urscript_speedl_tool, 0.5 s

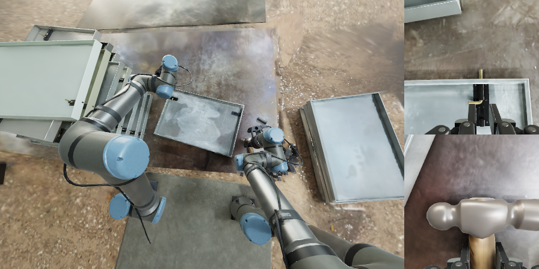R 287 818 96, 0 100 0, 98 0 19, 29. L -283 739 483, -34 93 11, 30 -1 96, 17. Camera 836, -6 98 21, 100 6 0

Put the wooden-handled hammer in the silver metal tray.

speedl(in_tool([0.011, -0.009, -0.108, 0.00, 0.00, 0.00]), a=5) # right
rq_move(255) # right
speedl(in_tool([0.000, 0.000, 0.000, 0.00, 0.00, 0.00]), a=5) # left
rq_move(203) # left
